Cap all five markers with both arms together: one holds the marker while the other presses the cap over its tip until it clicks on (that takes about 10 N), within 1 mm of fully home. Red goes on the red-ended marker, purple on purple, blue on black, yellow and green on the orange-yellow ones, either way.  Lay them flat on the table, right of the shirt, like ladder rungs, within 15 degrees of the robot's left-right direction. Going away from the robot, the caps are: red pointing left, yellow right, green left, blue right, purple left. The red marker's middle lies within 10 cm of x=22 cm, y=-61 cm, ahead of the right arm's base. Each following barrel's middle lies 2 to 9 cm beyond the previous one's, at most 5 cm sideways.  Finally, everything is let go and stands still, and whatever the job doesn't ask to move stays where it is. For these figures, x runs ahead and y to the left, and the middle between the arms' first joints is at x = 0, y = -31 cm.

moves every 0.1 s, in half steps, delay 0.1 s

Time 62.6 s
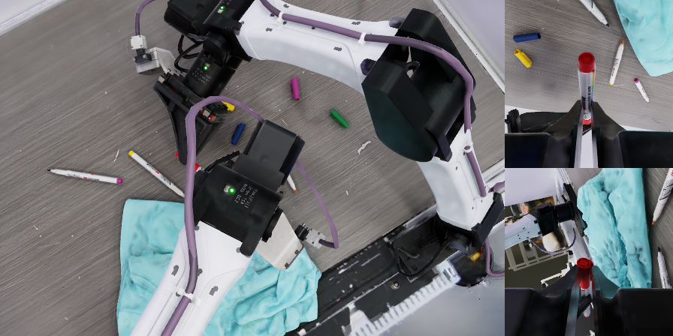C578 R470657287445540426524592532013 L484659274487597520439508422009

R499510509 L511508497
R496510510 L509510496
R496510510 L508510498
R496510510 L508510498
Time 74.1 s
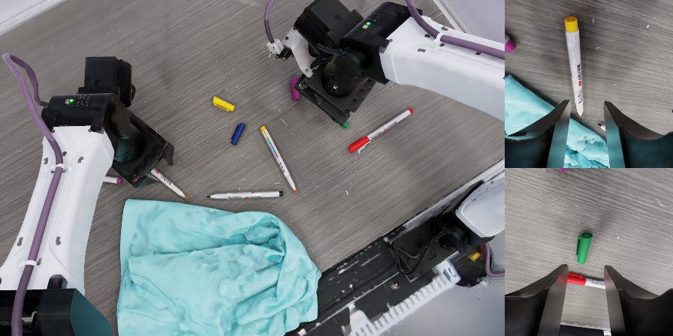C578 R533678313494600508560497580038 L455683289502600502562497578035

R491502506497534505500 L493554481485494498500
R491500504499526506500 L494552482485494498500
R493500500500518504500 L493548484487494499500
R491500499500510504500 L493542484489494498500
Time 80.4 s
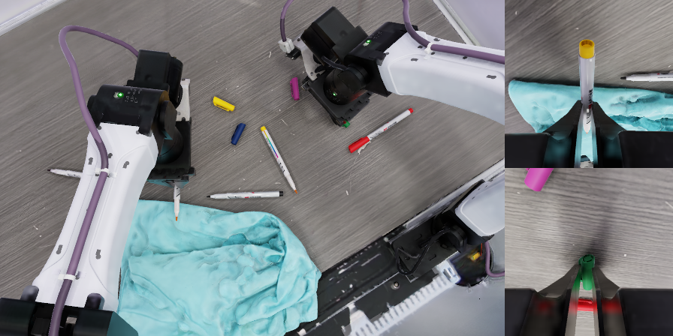C578 R534687312490599510572500570013 L468676282502600498600498496009

L524448496508568505492
R502502497 L524446496508568505492
R502502497 L523444498511568505492
L523440498511568505492
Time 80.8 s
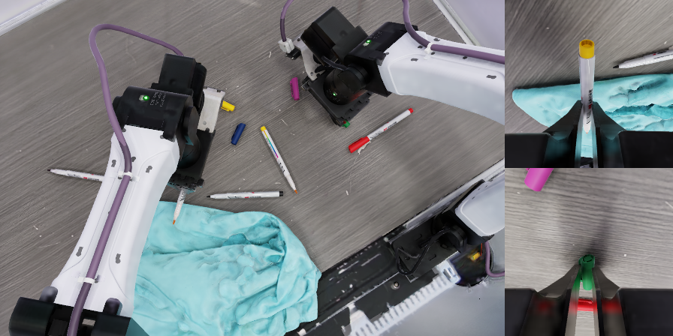C578 R534687312490599510572500570013 L472676280500600497596499471009

R498482503504500505490 L521438497514568504492
R492464509510500511490 L520436494514568504492
R480440513514500518490 L520438491514570504492
R467416515519498526490 L521444489511570505492
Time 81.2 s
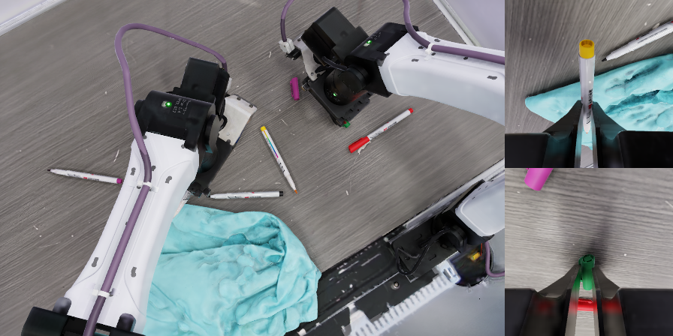C578 R534687312490599511572500570013 L476673278499600499583500445009

R438410508509498534490 L521450489511566505492
R419416494496496537490 L520454491510564504492
R422434489488496530490 L514456492510552504492
R413442481478494531490 L514452497512552503492
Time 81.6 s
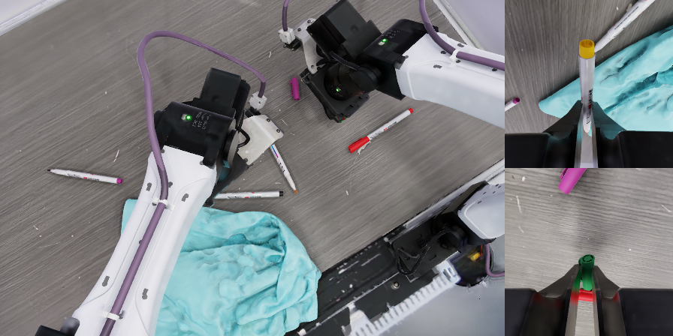C578 R527678312476596513570508571013 L479671275498600500563501422009

R409450472470494529490 L517452496512552503492
R420456474472496525490 L515454498512546503492
R413454469469494528490 L519454496513548501492
R411448465467494531490 L519454496512552500492
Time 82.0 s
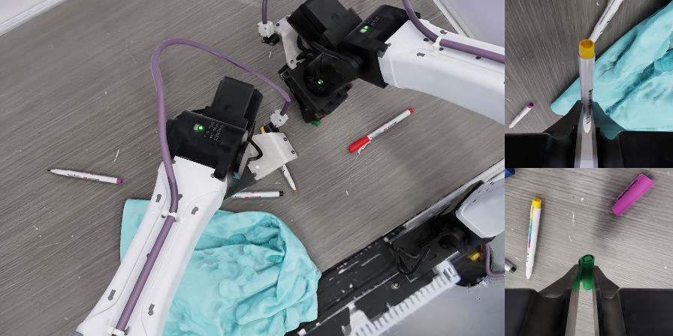C578 R517675308467595500567523571013 L481669273497600501547502412009

R418450472471494527490 L515456498512546500492
R413448469468492529490 L521452501514548500492
R409444464465492530490 L522454499514552500492
R419446471469492528490 L520458498513546499492
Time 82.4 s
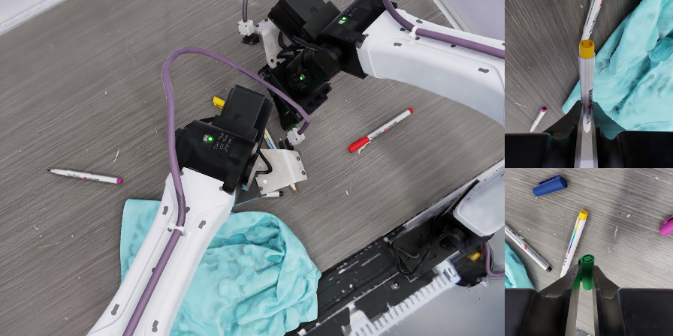C578 R507673305459590485562540568013 L483668271497600502529503404009

R413444465468492529490 L523456500514548497492
R411440461465490530490 L523456500515552498492
R420442466469492528490 L522458499514546497492
R413440465468490529490 L524456499514550497492
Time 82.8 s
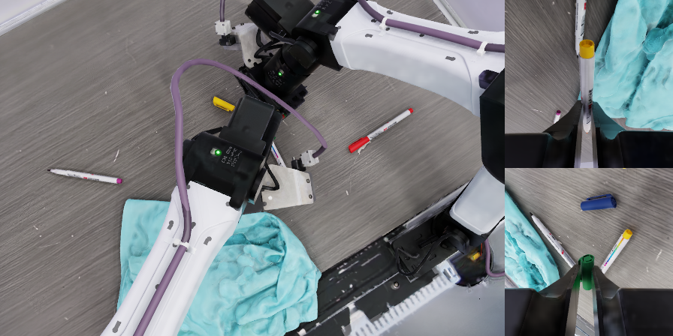C578 R496671301452582470555555563013 L484667269498600504509504401009

R413438462464490532490 L528454501514552497492
R420438469468490529490 L523458500514546497492
R414436468465488530490 L527458498514548497492
R411432465464488532490 L528458496513552494492
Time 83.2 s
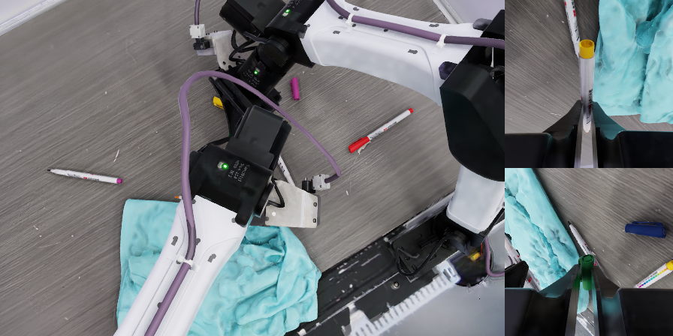C578 R487669297447573457547568556013 L486665268499600506491506401009

R420434469469490530490 L527460498513546494492
R421434465467488531490 L527458498513550494492
R424432467467488531490 L530458497513552491492
R428432479472490530490 L527462498511546493492
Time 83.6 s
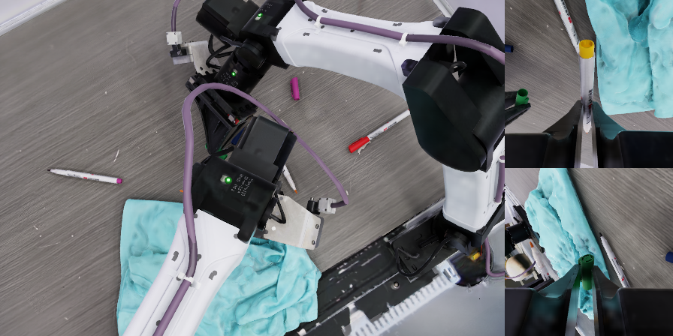C578 R477667293444561444540579546013 L487664267500600508472508404009

R433434479475490529490 L522462502513544491492
R442434480478492528490 L516462505513540491492
R444434484480492528490 L512464507511536490492
R454440488484492525490 L513464506510530492492
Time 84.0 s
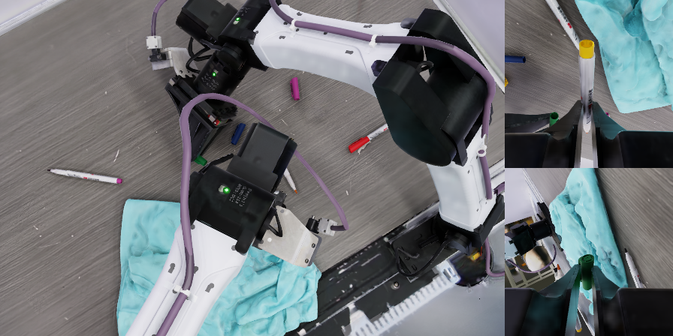C578 R471665290442551437534586539013 L488663267502600509457509410009

R459440491485492524490 L509464508510522492492
R463442491488492523490 L505468508510514492492
R465442492488494523490 L501468510510510492492
R466444490489492521490 L499468509508506491492
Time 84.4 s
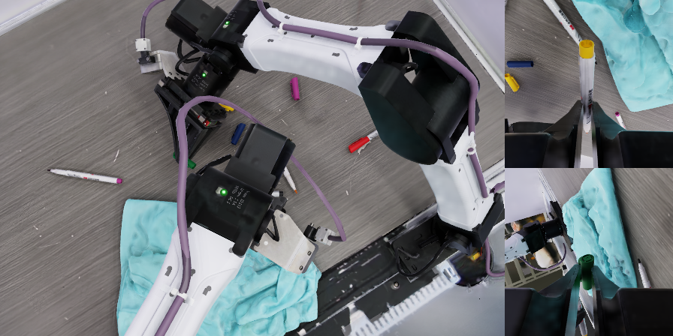C578 R467664289441545433530589534013 L488663268503599510451510413009

R469444493492494521490 L500466507508506491492
R471444494491492522490 L504466505508506491492
R475444491489492521490 L508466503508506491492
R476446492490492520490 L511466502508506491492
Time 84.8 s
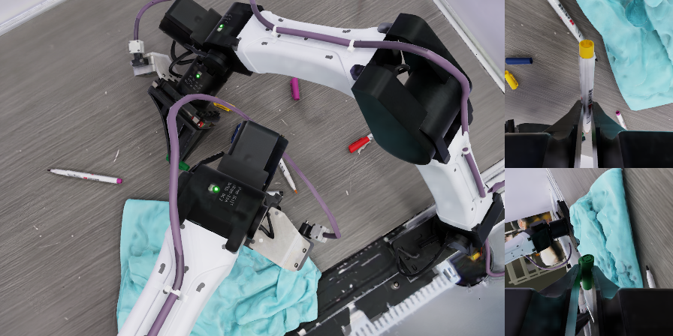C578 R465663288441541431527591531013 L487663269504599510451510413009

R480448494493494519490 L511466502509506494492
R483450497496494518490 L511466502509506494492
R485450498497494517490 L508470503509506494492
R487450499497494517490 L508478503506504494492
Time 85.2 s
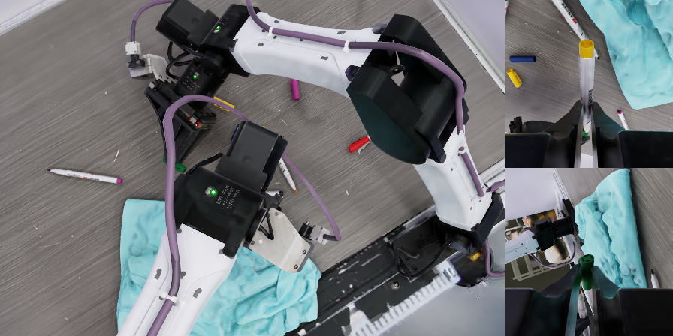C578 R464662287441539429526592530013 L487660269506599513451514414009

R487450499497496517490 L506490501
R489458498498496515490 L503502502
R495472497499496509490 L503504502
R497478498500498507490 L501504503
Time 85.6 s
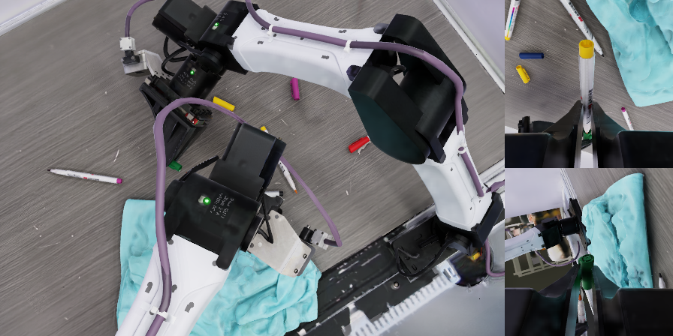C578 R463659287440535428520594528013 L487658268508599514450516415009

R497482501 L501504503
R503492499 L501504503
R502496501 L501504503
R502496501 L501504503
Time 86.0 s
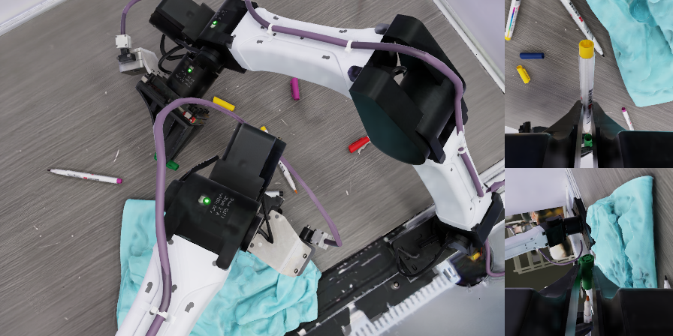C578 R462657287440533427518594528013 L488658269508599514450516415009

R502496501 L502504501
R502496501
R502496501
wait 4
R503504499
R503506499
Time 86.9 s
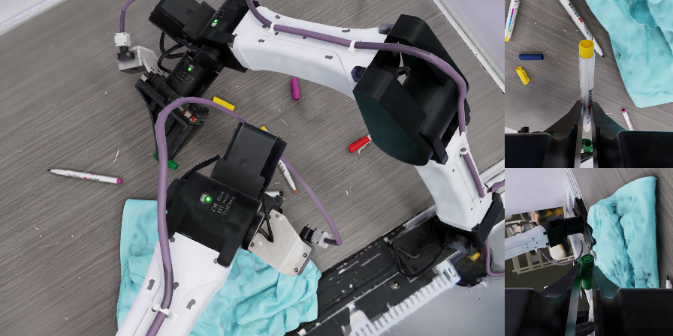C578 R462656287440533427517594529013 L488659269507599513450515415009

R503508499
R501506498
R500504500
hold
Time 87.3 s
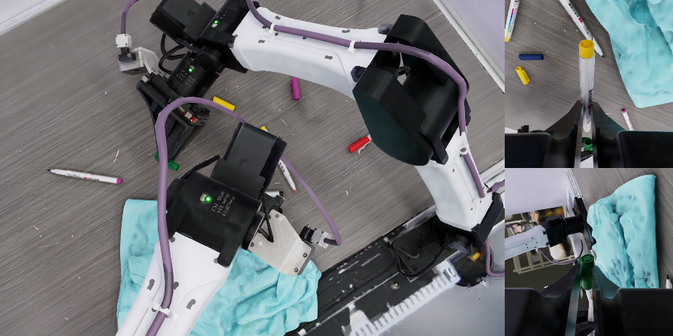C578 R463656287440533427518594528013 L488659269507599513450515415009

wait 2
R499504502 L493498503
R499506502504500500490 L489498503501500503492
R502506501 L485498505
R502506501 L484498507
R502504501 L481498507
L481498507
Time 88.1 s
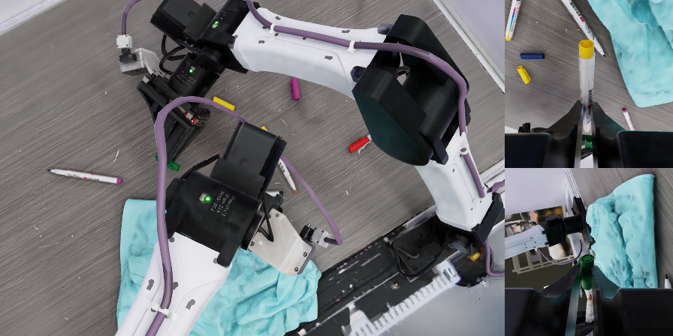C578 R463657287440534427518594529013 L488659269508599514450516415009

R500500500502498501490 L480500506
L481502504500500504492
L481502504
L481502504
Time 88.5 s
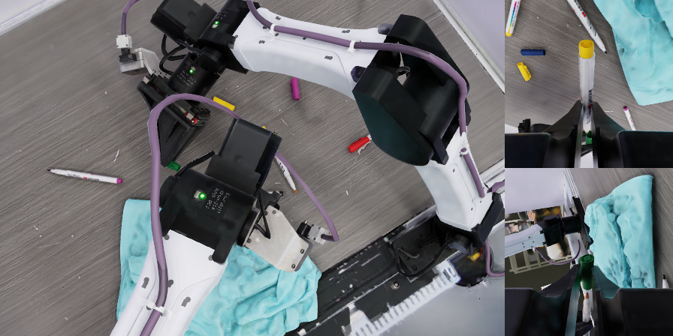C578 R463657287440534427516594530013 L487658270508599515450517415009

R501498498 L480502506501498503492
L478502505
L481502504
L483502504
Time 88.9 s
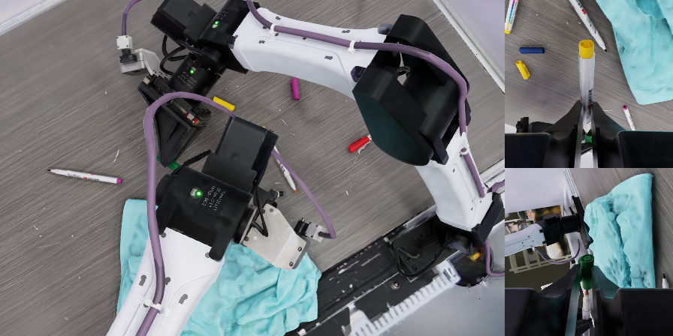C578 R463657287440534427517594530013 L486658270508599515451516415009

L483502504
L483502504
L485502502
L486502503
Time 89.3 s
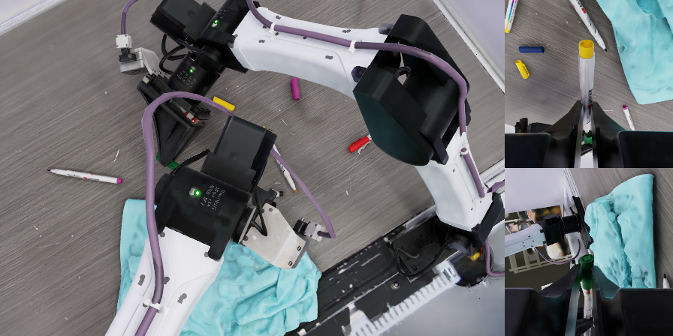C578 R463657287440534427517594530013 L485658271508599515451516414009

L490502501
L492502502
hold
hold
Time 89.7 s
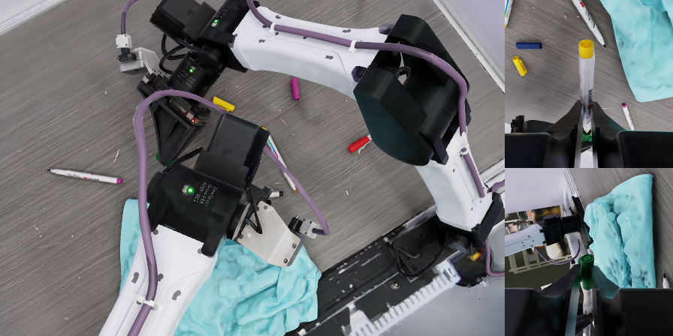C578 R463657287441535427517594530013 L484658271507599515451516414009

hold
hold
hold
L504500498
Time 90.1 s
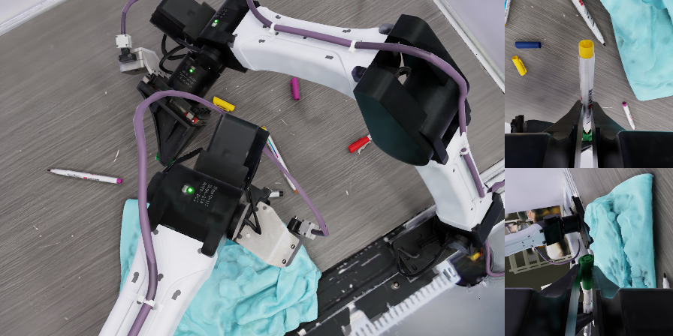C578 R463657287441535427517594530013 L483659271506599515450516415009

L504500498
L504500498
L504500498
L504500498
L502500497
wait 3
L502498497
L502498497
hold
R500500496499498502490 L494498499
R501500491 L486498500497498501492
R501500487498496503490 L477498502499496502492
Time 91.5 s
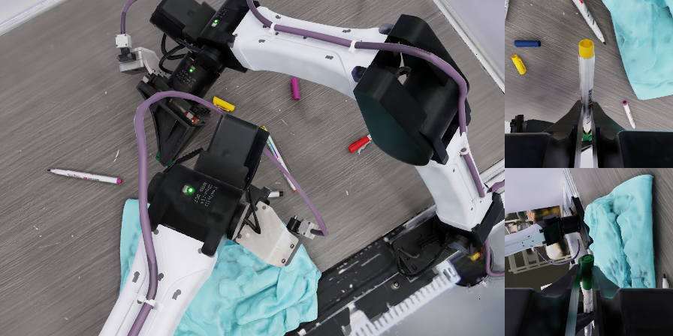C578 R463657287440535428517594531013 L483659271506599515450516415009

R502500482498494503490 L472498504
R503500480496494502490 L466498505499494502492
R503498480498492503490 L464498506498494503492
R503498483496494502490 L461496506500494507492
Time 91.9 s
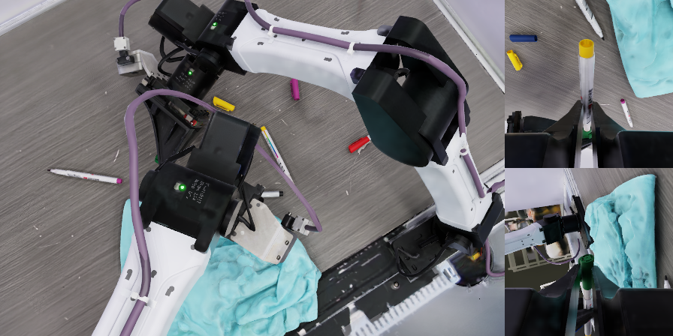C578 R463657286441534427516594531013 L481659272505599515452516414009

R504498486496494502490 L455494507501494513492
R511498479489494498490 L437490510503490521492
R520496472485492493490 L423488513506488528492
R526496466480492487490 L412484516508486533492
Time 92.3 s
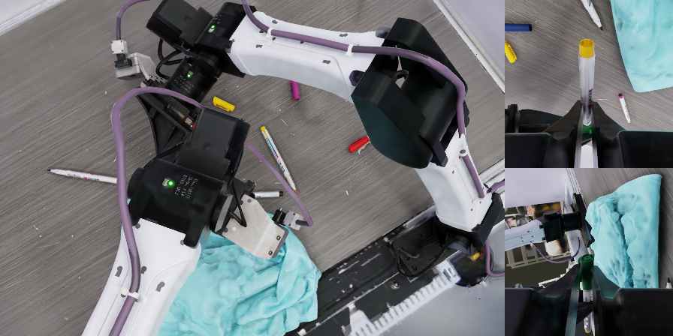C578 R463656284442533426513594531013 L478659273503599516454515413009

R534496457472492480490 L397480518510484541492
R537494452471490479490 L386476521510482544492
R542494448467490477490 L376474521513480548492
R542494448465490476490 L376474521513480548492
R543494447466490474490 L373472522513480548492
R542492448466490474490 L377472522513480548492
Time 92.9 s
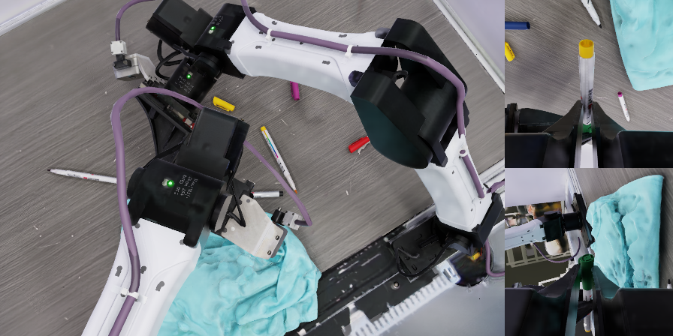C578 R462656284442532425513594531013 L477659273502599516454515413009

R541492450466490474490 L379472521513480548492
R531496465476492482490 L409480517508486536492
R522498476484496488490 L433486513506490525492
R517498480487496490490 L444488510505492522492
R516500486489498491490 L461490506502494515492
R514500490491498492490 L475492503501496510492
R511500493493498493490 L486494500500498507492
R510502495494500494490 L494496499500500504492
R509502496494500494490 L499496497499502502492
R508502498496500495490 L505496496498502499492
R507502500 L509498494497504498492
R506502501499502494490 L513498494498504496492
R506502501 L513498494498504496492
R505502503 L517498492498504496492
R506504506499502494490 L524498492498506496492
R506502506499502494490 L521498492498504496492
R504502505 L521498492498504496492
R502502504 L519498493498506496492
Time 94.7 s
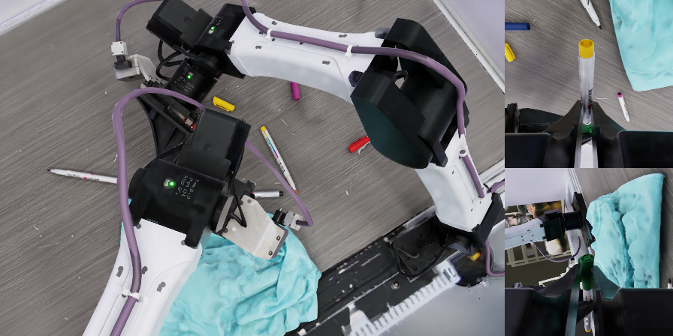C578 R463656284442532425513594531013 L477659273502599516454515412009

R502502504 L519498493498506496492
R501502506 L519498493498506496492
R501502506 L519498493498506496492
R501502506 L518498494498506496492
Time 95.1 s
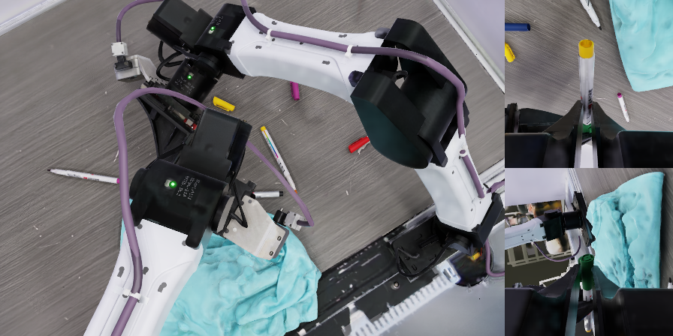C578 R463656284442532425513594530013 L478659273502599516454515412009

R500502504 L515498495498504496492
R499502506 L514498497498504496492
R496500507 L511498497499504494492
R496500507 L511498497
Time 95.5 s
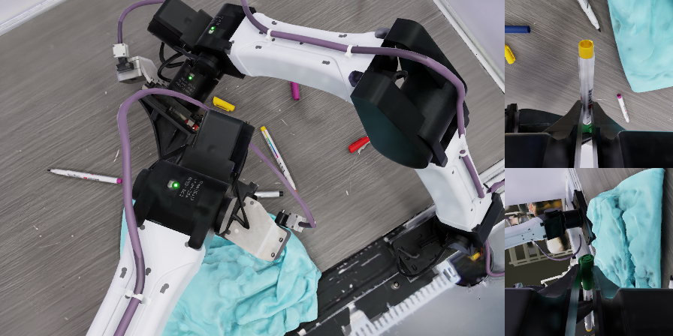C578 R464657284443532425514594530013 L478659272502599515454515413009

R496500507 L511498497
R496500507 L511498497499504494517
R496500507 L510498499499504494517
R496500507 L510498499499502494515
R500506504 L488494504
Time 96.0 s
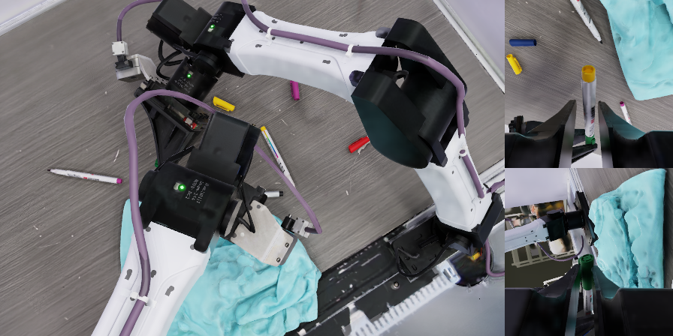C578 R463655284442532425515595529013 L484659270510599513449516415025

R508522505 L465470507504488509500
R513532510506498499490 L461448506504484509500
R528542522518494497490 L462444504502468508500
R545550530530488493490 L465454499499454509500
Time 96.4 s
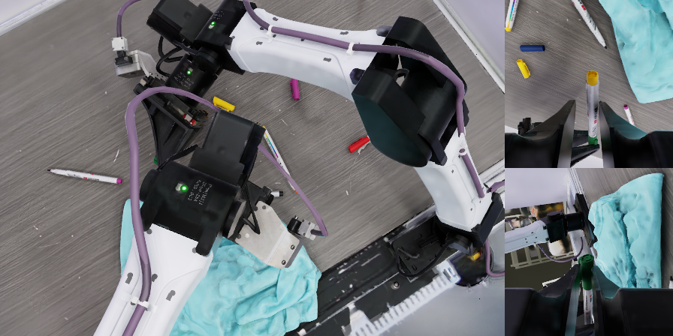C578 R463656286442533426515594530013 L484656271511598514451518415025

R559546534542482493490 L465482492495442508510
R570542535549478493490 L465500492492436509510
R580544531552474492490 L468516494489432510508
R584544529552472492490 L471522498490432508500
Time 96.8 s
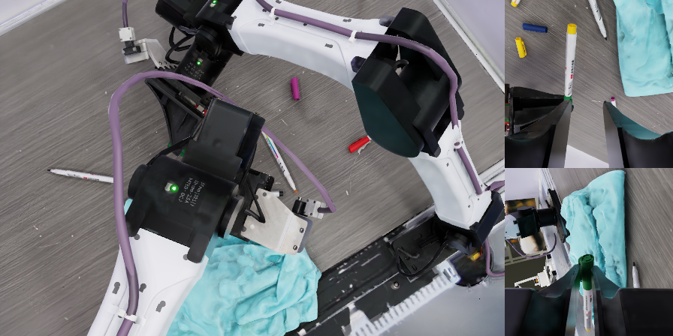C578 R469662293446548431513586550013 L484650271510598515473517405034

R585538530554470493490 L474526500490430508500
R585528534555468494490 L476526501490430508500
R587518535555468494490 L478522505493430507500
R589510535556466497490 L478522505494430506500
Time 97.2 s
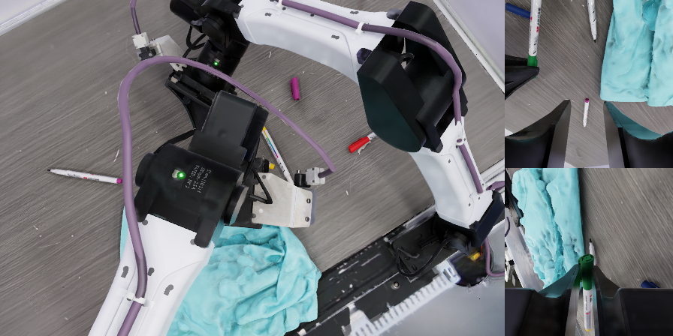C578 R477669298455565439508572569013 L484652271508599513500513401034

R593504532554464496490 L479522503494430506500
R595506533554464496490 L480522506496430507500
R596508534554462493490 L480522509496430507500
R596512534554462493490 L479524508496430507500
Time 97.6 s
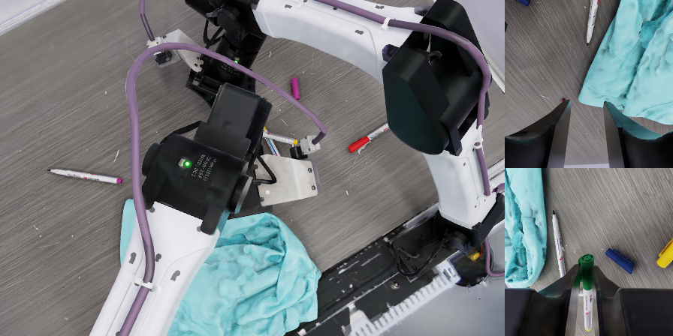C578 R488671304462578450498553585013 L485653271507599512527510404034

R594510538553460495490 L479522508496430507500
R592508541553460495490 L479522511497430505500
R590506545553458498490 L480520513499428506500
R587506545553458498490 L480522513499428506500
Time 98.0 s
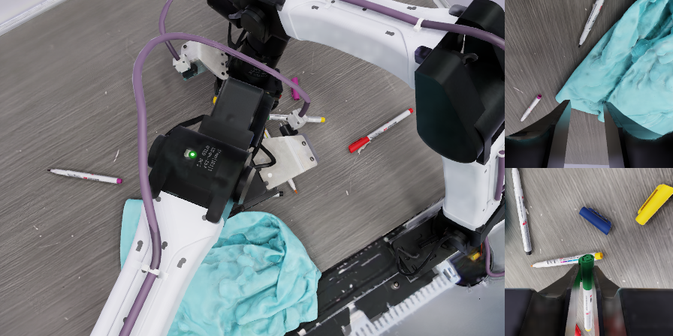C578 R498673308470587462487536592013 L486654271506599511549506413034

R588506543553456498490 L482524514500428504500
R587504545553456498490 L482524517500428504500
R587504545552454497490 L483524520502428504500
R586504547552454497490 L483526523502428504500
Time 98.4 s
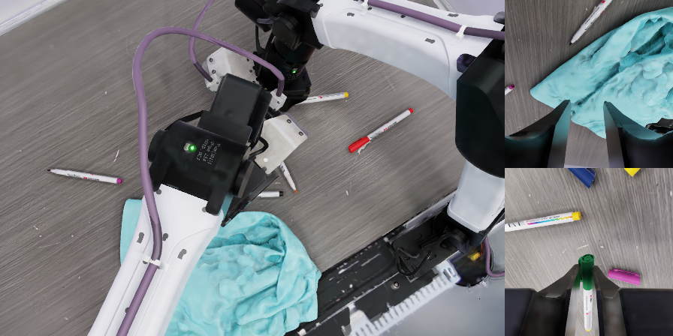C578 R511675314475595479470513594013 L487656271506599509574502432034

R588512543549452493490 L486526527504430505500
R592520541546450491490 L487526528504430505500
R569516529534460491490 L483524527505444508500
R552530518519468488490 L485524528506446506500
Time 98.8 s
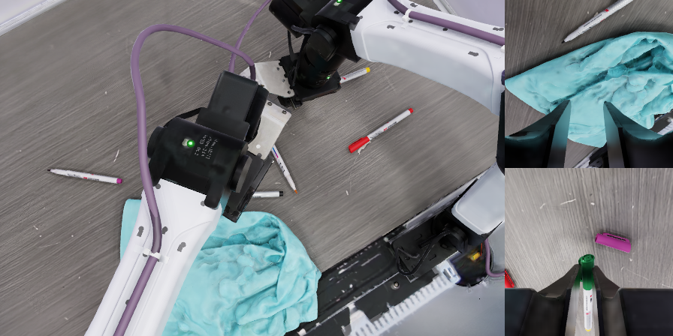C578 R524678319480598493453497588013 L488657272506599509589499454034

R538538507508476486490 L482522529507448507500
R534542498502482485490 L482524529507452507500
R536552487494486482490 L480526528505446508500
R535554482491490480490 L481528526505444508500
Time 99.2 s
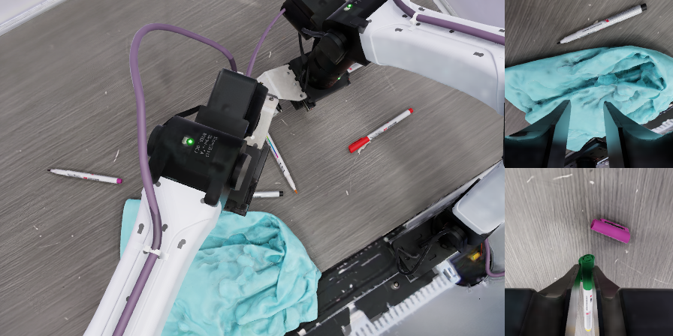C578 R525681321482598495447494584013 L489657274507599512595497470034

R532544480492492483490 L478530524504450509500
R531532481494492487490 L480532525505446508500
R528520482497494489490 L480536525503442507500
R527516484497494489490 L480538525503436507500
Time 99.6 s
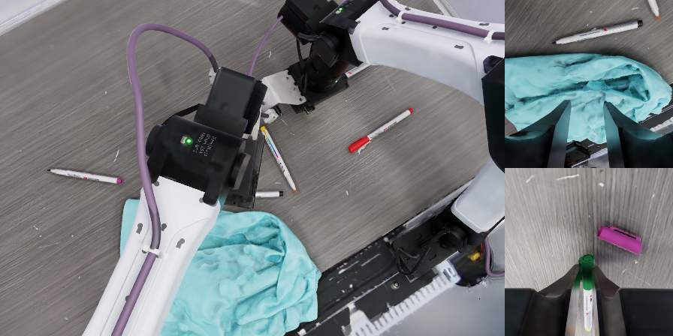C578 R526685321484598493446497584013 L490657275507599513599495489034

R527516484497494489490 L480540525503432507500
R527514484497494489490 L480540525504430509500
R524512484496494491490 L481540526505428508500
R516506489497496493490 L480540528505428508500
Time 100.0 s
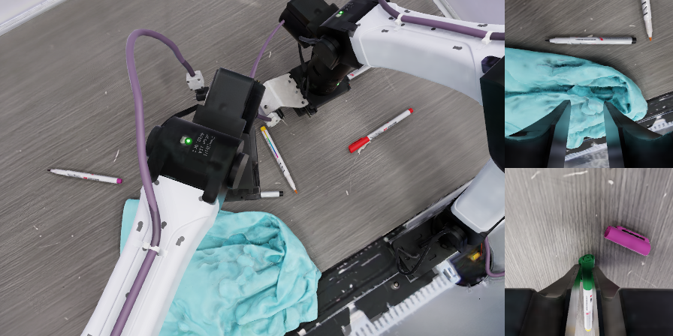C578 R528686320487599492444499583013 L491658277506599515598492516034

R509502494 L480540528505428508500
R506500494 L477536526505444510500
R504500493 L475534522504460512500
R503500495 L472532518503474514500
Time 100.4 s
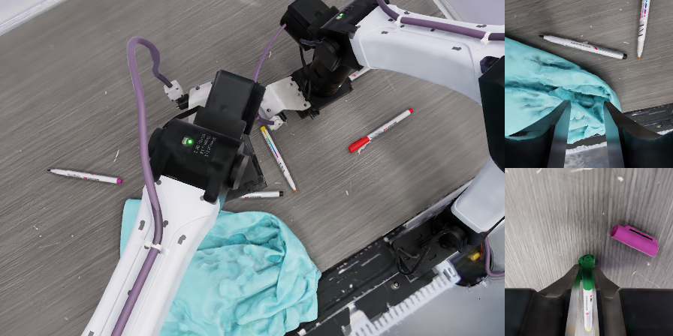C578 R529686320488599492443500582013 L492660278504599516592490538034

R503500495 L472530518503482514500
L471528517502484515500
L472528515502486515500
L473526514500488514500
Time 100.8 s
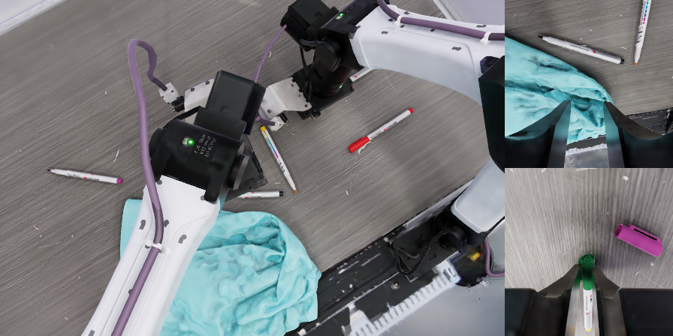C578 R529687319489599491443501582013 L491660279503598517591490541034

L476522508500492512500
L481514507502496508500
L488504504
L496496502
